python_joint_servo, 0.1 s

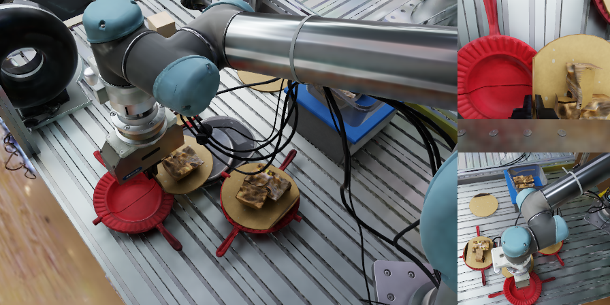R joints 12 -72 92 -109 -91 12, 559 230 65, 0 0 -100, 0 -100 0, 3. Camera 141 399 729, 44 -39 -81, -65 -76 2
arm.servo_j([0.201, -1.255, 1.600, -1.911, -1.580, 0.211])
arm.gripper.move(0.003)

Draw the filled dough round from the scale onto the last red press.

arm.servo_j([0.225, -1.243, 1.583, -1.906, -1.579, 0.234])
arm.gripper.move(0.000)
